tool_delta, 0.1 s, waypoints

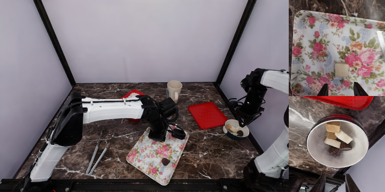R 470 537 415, 5 98 -17, 90 3 43, 31. L 78 581 374, 29 95 11, -31 20 -93, 39. Camera 652, -1 65 76, 100 1 0

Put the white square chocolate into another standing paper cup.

R500500500501500500499 L497501539500500500501
